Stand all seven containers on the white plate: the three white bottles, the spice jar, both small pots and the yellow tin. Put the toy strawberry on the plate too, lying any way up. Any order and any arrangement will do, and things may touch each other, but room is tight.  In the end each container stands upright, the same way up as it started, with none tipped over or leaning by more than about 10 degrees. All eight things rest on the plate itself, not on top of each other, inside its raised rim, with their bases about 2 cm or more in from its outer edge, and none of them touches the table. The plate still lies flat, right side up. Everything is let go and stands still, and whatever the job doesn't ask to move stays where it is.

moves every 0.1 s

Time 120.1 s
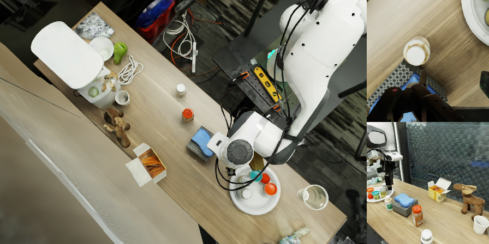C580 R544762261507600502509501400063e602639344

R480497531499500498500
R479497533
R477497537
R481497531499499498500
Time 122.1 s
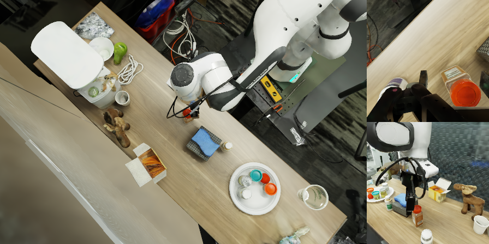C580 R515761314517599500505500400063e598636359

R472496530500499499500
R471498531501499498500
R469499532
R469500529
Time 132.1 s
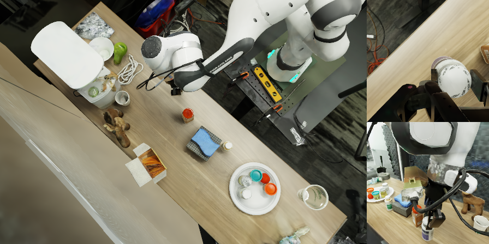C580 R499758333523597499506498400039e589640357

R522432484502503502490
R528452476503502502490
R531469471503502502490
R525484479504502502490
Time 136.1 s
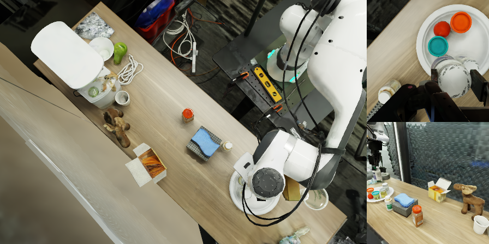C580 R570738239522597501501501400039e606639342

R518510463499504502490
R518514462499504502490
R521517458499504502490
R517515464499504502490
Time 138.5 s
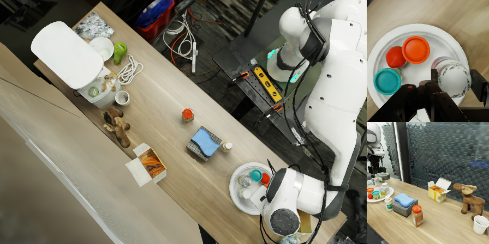C580 R585759215522597500497501400039e603651322

R501502497499503502490
R501502499
R500502501
R498502503
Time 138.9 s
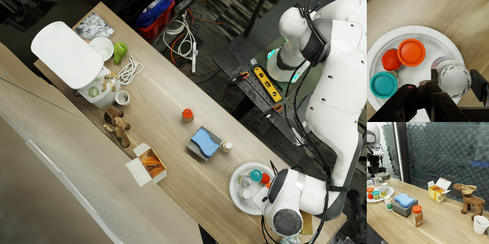C580 R586760214521598499495500400039e603651321

R498501503
R498500503
R499499502
R500498501
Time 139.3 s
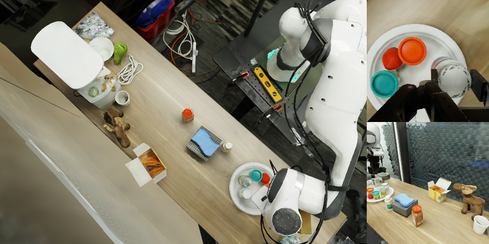C580 R585760214521598499495500400039e603651321

R500498501
R500498501
R500498501
R499498501
R499498501
R499498501
R499499501
R500499502
hold
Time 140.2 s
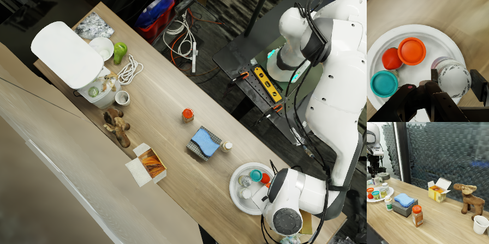C580 R585760214521598499495500400039e604650322

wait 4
R500507499
R500513498499499500490
R501523499
R501529500
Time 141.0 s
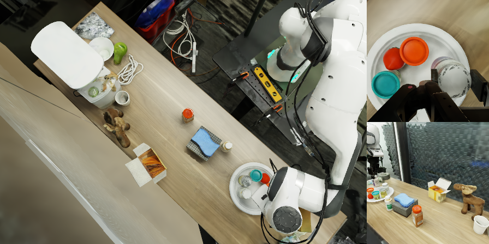C580 R586762216520598499495500400039e604650322

R502531499
R501525497
R501521496
R501517496
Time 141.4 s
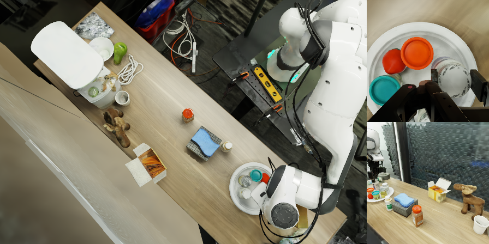C580 R586769217520598500495501400039e603651321

R502516496
R502516496
R502514495
R502513495
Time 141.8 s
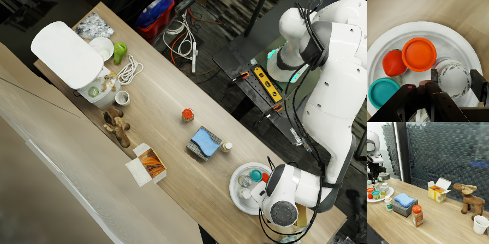C580 R586771218519598500495501400039e603652320

R502513496
R502511495
R502510496
R502509496500499498490
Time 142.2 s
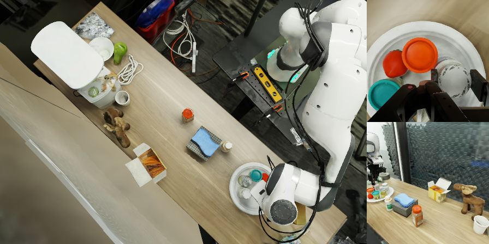C580 R587773219519598500495501400039e603652320

R502508496
R502507495
R502507495
R502506495
R502506495
R502506495
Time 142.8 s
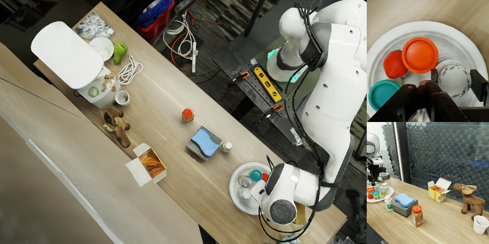C580 R587774219519598500496501400039e603652320

R501504494
R501501493
R501499494
R501498496
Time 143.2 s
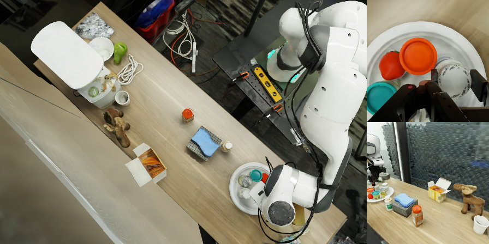C580 R587775218521598500496501400039e603653318

R501498499
R500499500
hold
hold
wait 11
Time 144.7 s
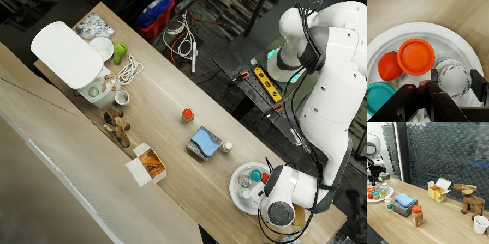C580 R587775217521598500496500400039e603653318

R500500501500500500524
R500500501500500500524
R500500501500500500524
R500500501500500500518
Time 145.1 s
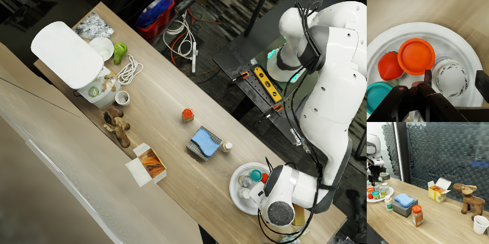C580 R587775217521598500496501400057e603653318

R500500501500500500509
hold
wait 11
R500486500
R500473501
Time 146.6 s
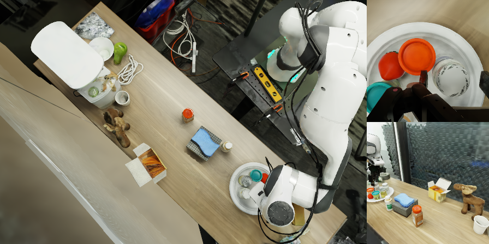C580 R587774218521598500496501400062e603653319

R489461517500500503500
R477453532500501505500
R469462544500501506500
R466474551501500507500
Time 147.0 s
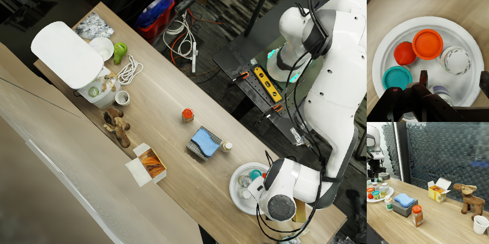C580 R582763223520598498495499400062e604647326

R467485553501499507500
R477493542501499506500
R478495539501499507500
R475495538500499508500
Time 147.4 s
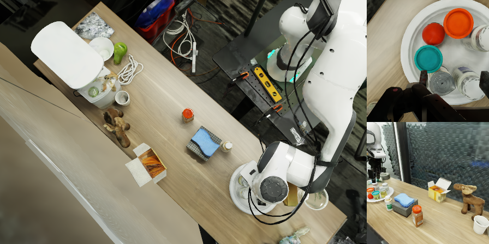C580 R575761235517598500495501400062e605643334

R471495540499499508500
R475495532499499507500
R474494533499499507500
R472493534499499508500
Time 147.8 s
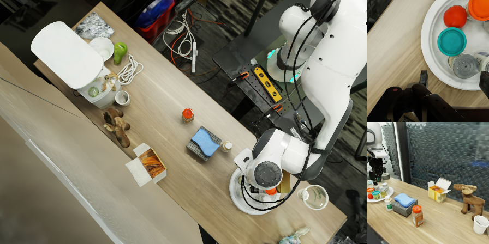C580 R568760246514599501495502400062e606639341

R469493538498499509500
R474494531498499508500
R474494533498499507500
R474493534498499507500
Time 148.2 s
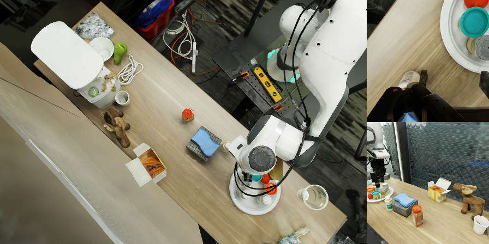C580 R561759256510600501495502400062e607637347

R472494534499499508500
R474494531499499507500
R478495526499499507500
R481495521498499507500
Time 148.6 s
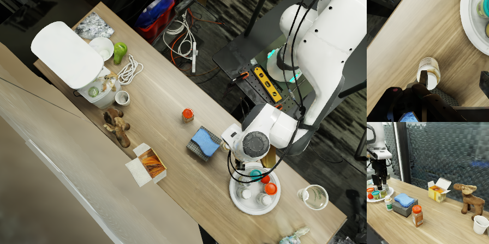C580 R555759265507600501494502400062e608636352

R483496517498498506500
R485497514498498506500
R485497512499498506500
R486497510499499505500
